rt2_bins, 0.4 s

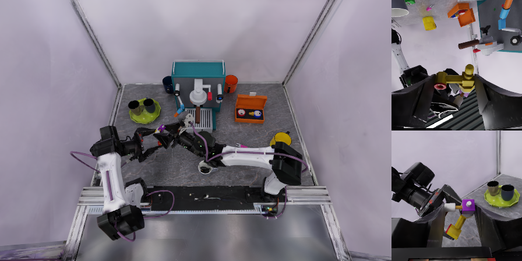R 196 179 312, 50 85 19, 85 -44 -28, 51. L 184 201 258, 44 -74 -50, 90 39 21, 68. Camera -171 29 951, 50 1 -87, 0 -100 -1

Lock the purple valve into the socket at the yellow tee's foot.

0 131 131 130 116 172 49 130 128 128 128 128 128 128 172
